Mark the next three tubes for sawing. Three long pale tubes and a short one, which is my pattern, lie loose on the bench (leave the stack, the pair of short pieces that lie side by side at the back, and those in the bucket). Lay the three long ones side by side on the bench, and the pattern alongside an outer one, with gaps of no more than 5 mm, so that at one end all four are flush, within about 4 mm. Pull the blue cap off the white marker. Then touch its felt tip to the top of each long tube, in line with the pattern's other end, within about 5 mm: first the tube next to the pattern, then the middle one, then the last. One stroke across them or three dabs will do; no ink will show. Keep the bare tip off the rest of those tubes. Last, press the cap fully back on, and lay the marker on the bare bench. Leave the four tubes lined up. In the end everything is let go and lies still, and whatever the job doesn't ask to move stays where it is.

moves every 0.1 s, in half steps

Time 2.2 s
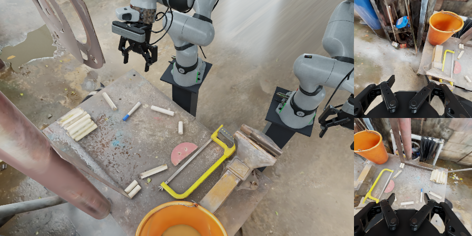C558 R458679414480589460411500545089e540633539 L621679335480589458411502545090e672634476

R502522492
R504542485
R509582453507512496500
R515616421515524492500
R524634390520534487460
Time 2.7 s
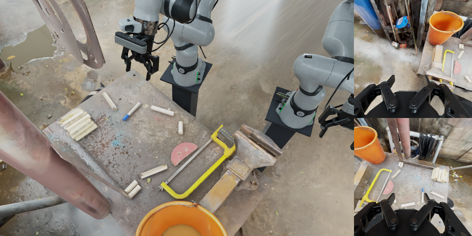C558 R459690409478590464414499551089e538629533 L621679335480589458411502545090e672634476

R525642370523536484460
R524640357522538479460
R520634352523538477474
R514628348521540477490
R511624345519542474500
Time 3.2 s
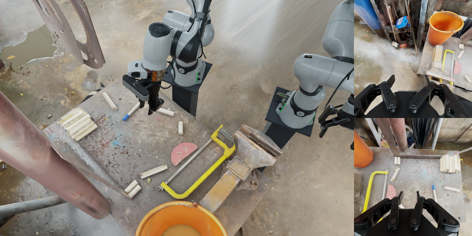C558 R467715387480596481428499569045e525610502 L621679335480589458411502545090e672634476

R511626345518542474500
R509628347517542476500
R508630349516540478500
R507634351516540478500
R506630363514538479500
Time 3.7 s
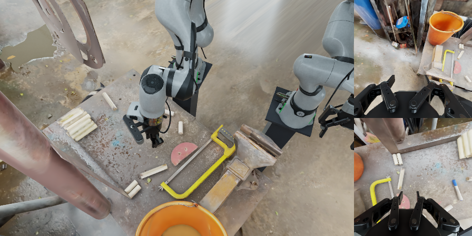C558 R472739363492599494447500585045e503610465 L621679335480589458411502545090e672634476

R505626377512536480500
R503610405511526484500
R503594428509518490500
R499566452507512498500
R494544469504508501500
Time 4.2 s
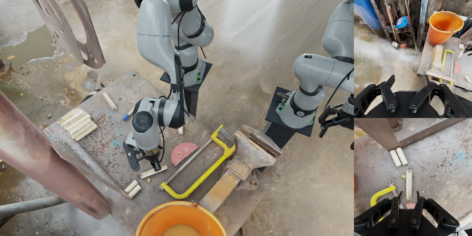C558 R474759349502600500460501592045e488621444 L621679335480589458411502545090e672634476

R491520481503504505500
R489504487
R489498489500502506500
R490496491
R489498493
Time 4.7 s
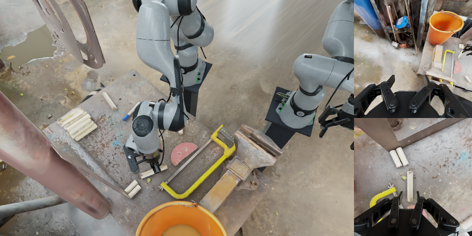C558 R473760348501600500461500592045e487623442 L621679335480589458411502545090e672634476

R493500494
R497500497
hold
hold
hold
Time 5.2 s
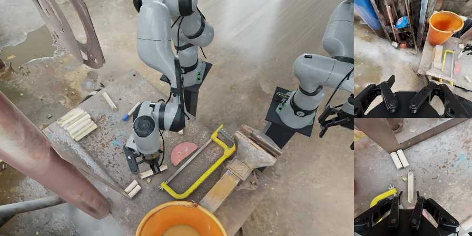C558 R473760347500600500461500592045e488623442 L621679335480589458411502545090e672634476

hold
hold
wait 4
R499522498
R499540498
R499554496
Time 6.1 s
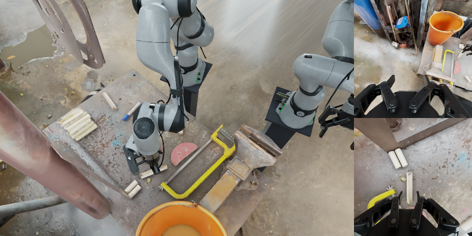C558 R472762348500600502461498592045e487624440 L621679335480589458411502545090e672634476

R498556491
R499546487
R499536487
R499526487
R501520490
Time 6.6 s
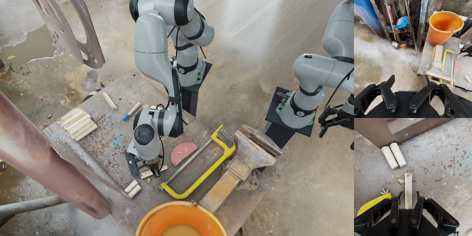C558 R472771348500600503461497592045e485628436 L621679335480589458411502545090e672634476

R501518490
R501518490
R500520492
R500518492
R500512492
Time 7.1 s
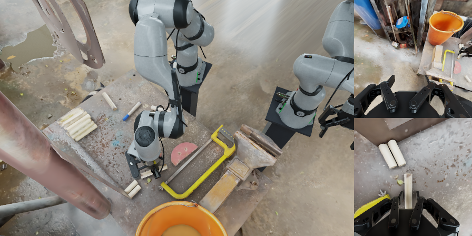C558 R472774348500600503461497592045e484630435 L621679335480589458411502545090e672634476

R499506489
R499502489
R499500489
R500500494
hold
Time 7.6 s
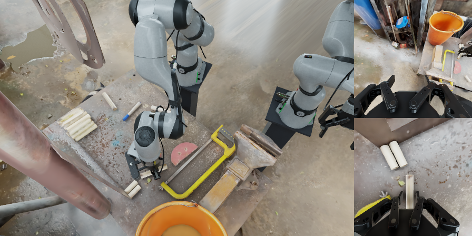C558 R472774346500600501461499592045e484630434 L621679335480589458411502545090e672634476

hold
hold
R501502504
R501500504
R501500504
R501500504
R501500504
R501500504
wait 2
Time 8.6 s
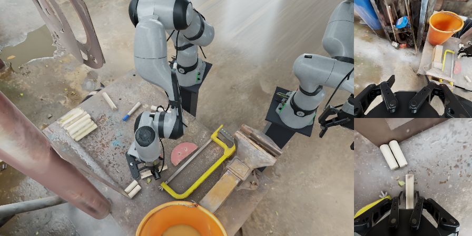C558 R472775347500600501461499592045e484631434 L621679335480589458411502545090e672634476

hold
hold
R500496500500500500460
R500496500500500500460
R500496500500500500460
R499498502500500500472
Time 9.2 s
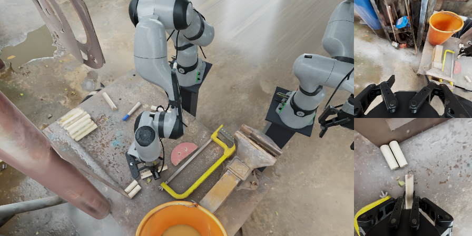C558 R472774346500600500461500592023e484630434 L621679335480589458411502545090e672634476

R501498502500500500477
R501498502500500500477
R499498502500500500477
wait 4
R496482507
R494468515
R470446556500506500490
R448428598501510498490
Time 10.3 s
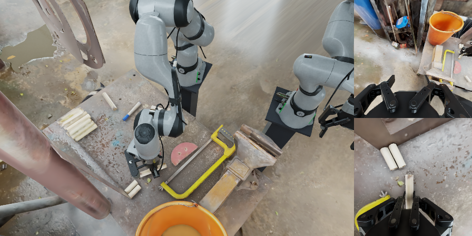C558 R470772349499600500462499593023e485628437 L621679335480589458411502545090e672634476

R432428637501528498490
R425432660499544496490
R428446667499556498490
R430458665499562498490
R433468662499566498490
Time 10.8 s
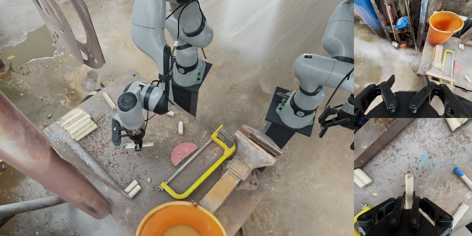C558 R454762377499600502492498600023e488616454 L621679335480589458411502545090e672634476

R435474656497566497490
R432478651496568499490
R430480649496568499490
R430484649494568498490
R429486647494568498490
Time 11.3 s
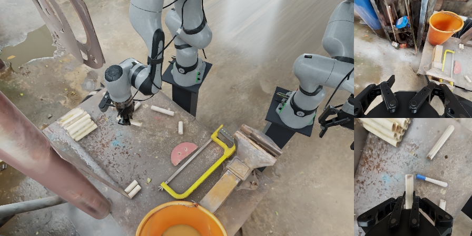C558 R439761408499600502534498594023e492610467 L621679335480589458411502545090e672634476

R427490646494568498490
R428492644496568499490
R426498642496568499490
R425502639496568499490
R431508624496556501490
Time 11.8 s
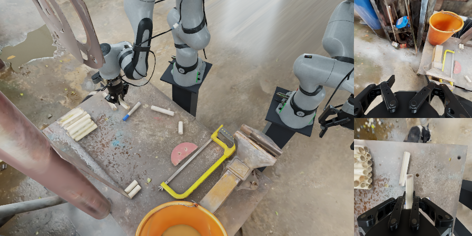C558 R424761437500600502570498571023e492609475 L621679335480589458411502545090e672634476

R437514609496546501490
R456520571496528499490
R470526542496516499490
R482524514496508499490
R487522501
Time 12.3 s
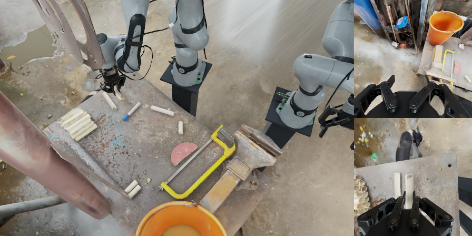C558 R418763450499600501581500559023e489609478 L621679335480589458411502545090e672634476

R488516497
R488512497
R488510497
R488508497
R488508497
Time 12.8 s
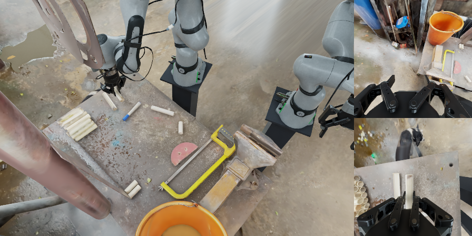C558 R418765450500600500581500558023e488610477 L621679335480589458411502545090e672634476

R488504497
R492502498
R496500499
hold
hold
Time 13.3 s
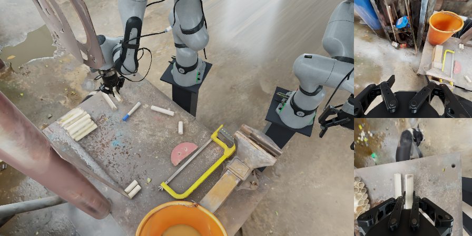C558 R416765450500600500581500559023e486610476 L621679335480589458411502545090e672634476

R502498499
R502498499
R502498499
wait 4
R498512499
R497522497
R495530496
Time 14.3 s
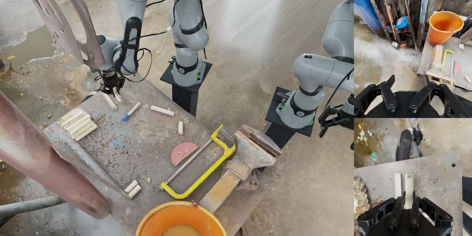C558 R417766450500600500581500559023e485611476 L621679335480589458411502545090e672634476

R492530498
R490532497
R490530499
R490528499
R492528500
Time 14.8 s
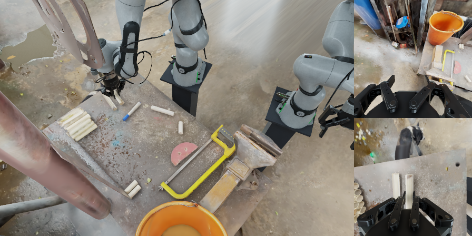C558 R416770449501600500581499559023e482612473 L621679335480589458411502545090e672634476

R492528500
R492526500
R492520498
R492514498
R492510498
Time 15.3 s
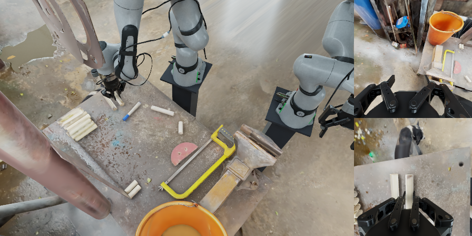C558 R416773449501600500581499559023e479614472 L621679335480589458411502545090e672634476

R492506500
R494506500
R494506500
R496506501
R498504499
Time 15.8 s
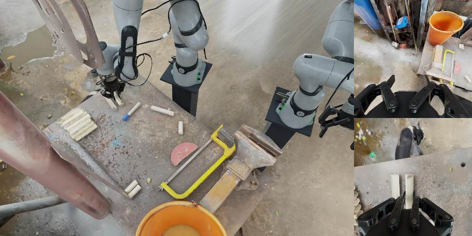C558 R416774449500600500581500559023e478614471 L621679335480589458411502545090e672634476

hold
hold
hold
hold
R502498501500498500514
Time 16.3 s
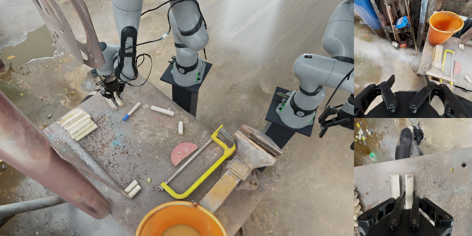C558 R415774449500600500581500559023e478614471 L621679335480589458411502545090e672634476

R502498501500498500505
R502498501500500500505
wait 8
R502488501
R502478501
R502456501
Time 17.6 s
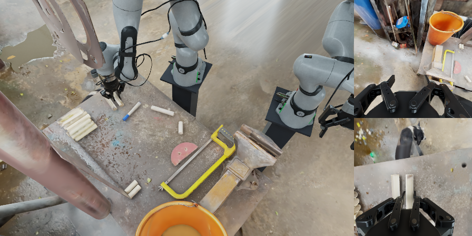C558 R415774449500600500581500559028e479614472 L621679335480589458411502545090e672634476

R502434501
R549414486494488492518
R596400474487476486518
R645412461479462480517
R680428449471454476500
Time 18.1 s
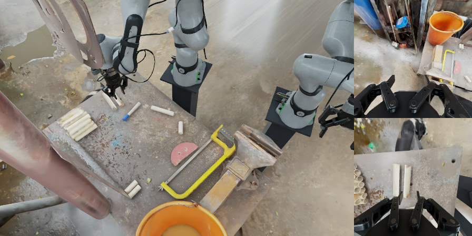C558 R425762445508599494574498568046e491609478 L621679335480589458411502545090e672634476

R697450448470450473500
R699466448473448470500
R694482449475448468500
R688490448476448467500
R666504454479454469500
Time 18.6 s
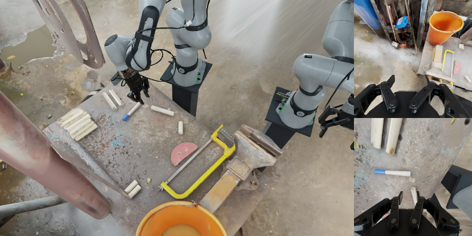C558 R460759434532593484548498588046e505606485 L621679335480589458411502545090e672634476

R645512461483460471500
R602520474489472480500
R566526485495484488500
R536524495500492494500
R518518501
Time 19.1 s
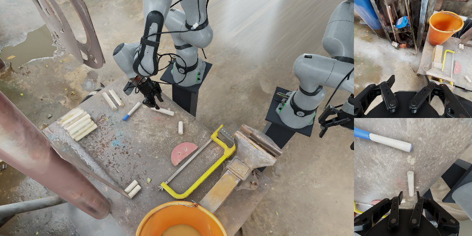C558 R477761429544588484535500594046e504606483 L621679335480589458411502545090e672634476

R508514502
R504510501
R502510501
R502510501
R502508501
R502508501
